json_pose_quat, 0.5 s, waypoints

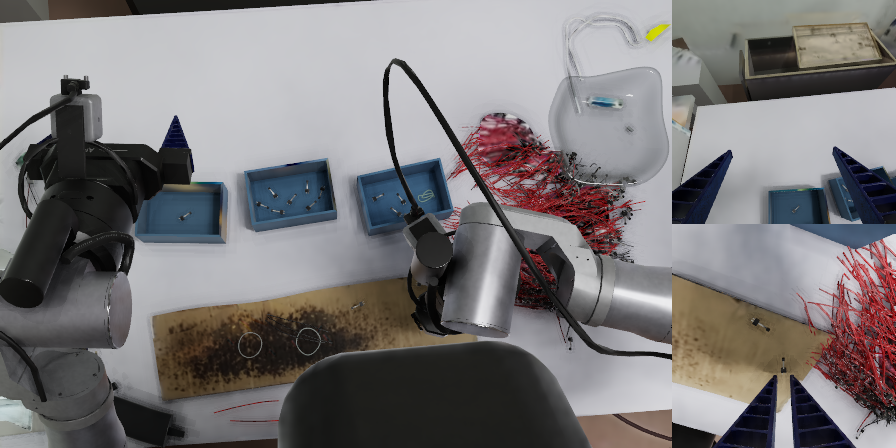R 221 -147 27, 0 0 -100, 44 -90 0, 15. L 441 219 228, 81 -13 -57, -13 -99 4, 103. Camera 135 18 1128, 19 -2 -98, -9 -100 0
{"right": {"position": [0.221, -0.147, 0.027], "rotation": [0.001, -0.974, -0.227, -0.002], "gripper": 0.015}, "left": {"position": [0.441, 0.219, 0.228], "rotation": [0.048, 0.886, -0.049, 0.459], "gripper": 0.103}}

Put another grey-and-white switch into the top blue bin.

{"right": {"position": [0.222, -0.146, 0.017], "gripper": 0.014}}
